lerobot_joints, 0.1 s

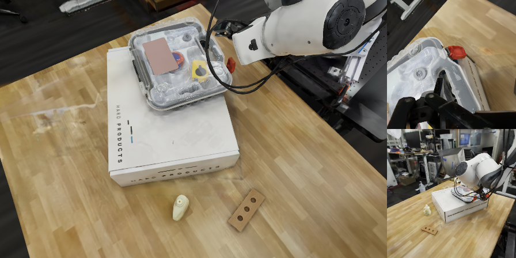R joints -16 6 14 -142 -57 119 4, 399 -171 195, -18 -71 -68, -62 62 -48, 85. Camera 807 147 650, -30 -35 -89, -76 65 0
{"j1.pos": -15.8, "j2.pos": 6.1, "j3.pos": 13.8, "j4.pos": -142.4, "j5.pos": -56.9, "j6.pos": 118.7, "j7.pos": 3.8, "grip.pos": 100}

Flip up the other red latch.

{"j1.pos": -13.5, "j2.pos": 8.5, "j3.pos": 13.4, "j4.pos": -144.2, "j5.pos": -65.8, "j6.pos": 111.1, "j7.pos": 34.4, "grip.pos": 100}
